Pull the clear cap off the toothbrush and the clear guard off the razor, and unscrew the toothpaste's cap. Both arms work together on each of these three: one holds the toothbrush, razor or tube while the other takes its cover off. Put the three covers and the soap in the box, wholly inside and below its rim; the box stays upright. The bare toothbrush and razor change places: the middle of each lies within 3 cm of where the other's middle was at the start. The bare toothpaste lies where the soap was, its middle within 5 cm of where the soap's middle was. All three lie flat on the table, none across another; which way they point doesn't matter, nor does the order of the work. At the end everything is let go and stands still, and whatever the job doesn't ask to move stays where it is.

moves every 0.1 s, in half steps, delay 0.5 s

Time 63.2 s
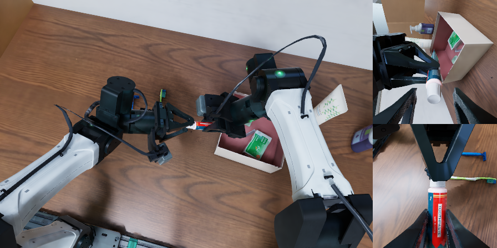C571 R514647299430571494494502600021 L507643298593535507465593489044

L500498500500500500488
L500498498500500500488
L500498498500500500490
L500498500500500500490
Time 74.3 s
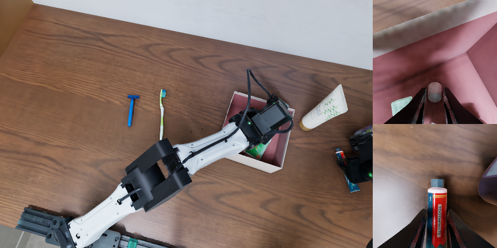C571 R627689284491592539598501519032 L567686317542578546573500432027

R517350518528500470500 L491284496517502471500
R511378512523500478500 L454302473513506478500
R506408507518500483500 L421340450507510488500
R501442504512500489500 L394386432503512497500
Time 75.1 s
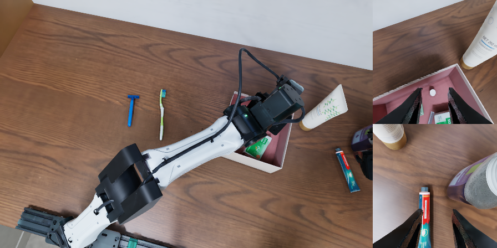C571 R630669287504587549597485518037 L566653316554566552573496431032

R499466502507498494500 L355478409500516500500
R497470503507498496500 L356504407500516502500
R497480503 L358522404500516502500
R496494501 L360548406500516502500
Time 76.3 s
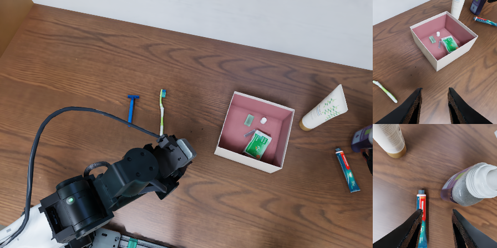C571 R630662287507584553596481518037 L501638275564561546558499419032

R500504498 L491530490493504506500
R500504498 L491532490493502506500
R500504498 L491532490493502506500
R500504498 L492526492495502505500
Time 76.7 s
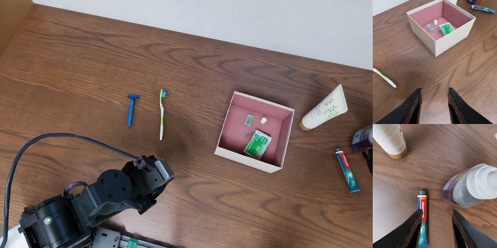C571 R630662288506584554596481518037 L493645269567560545555500417032

R501504498 L495514495
L497504497
hold
hold
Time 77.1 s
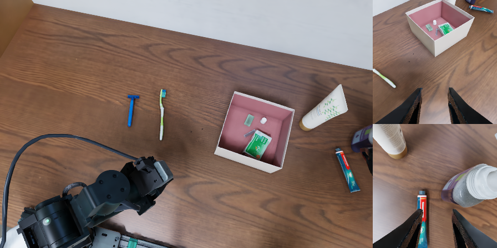C571 R630662288506584554596481518037 L493646268567560544555500416032

hold
hold
hold
hold
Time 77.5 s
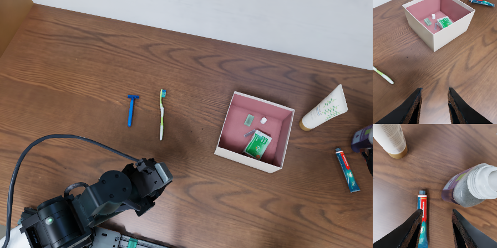C571 R630663288506584554596481518037 L492649267566563542554500416032

hold
hold
hold
hold
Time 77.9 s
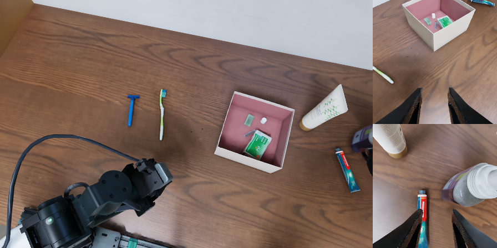C571 R630663287506584554596481518037 L492649267566563542554500416032

hold
hold
hold
hold
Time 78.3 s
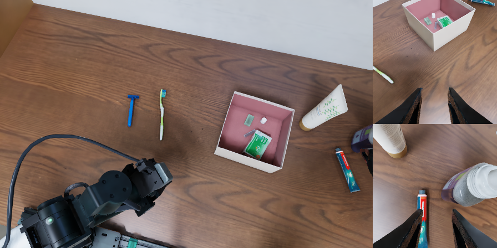C571 R630663287506584554596481518037 L492649267566563542554500416032

done
